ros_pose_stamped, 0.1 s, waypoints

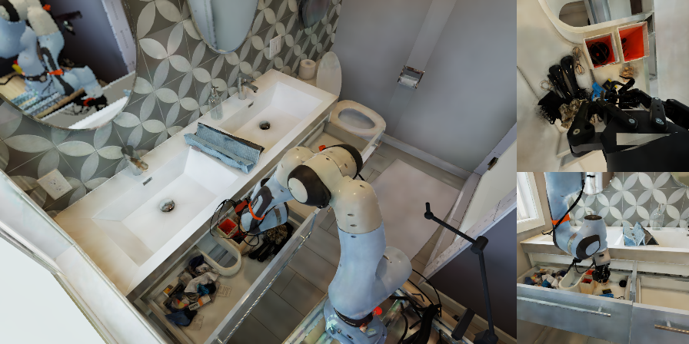R 548 -33 -144, 26 5 -96, 96 -12 26, 73. Camera -9 426 1043, 48 -43 -76, -67 -74 0
pose: {position: {x: 0.5479, y: -0.0331, z: -0.1435}, orientation: {x: 0.740, y: 0.659, z: 0.114, w: 0.071}}
gripper: {position: 0.0731}

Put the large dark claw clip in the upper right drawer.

pose: {position: {x: 0.5519, y: -0.1271, z: -0.1154}, orientation: {x: 0.737, y: 0.664, z: 0.109, w: 0.070}}
gripper: {position: 0.0327}
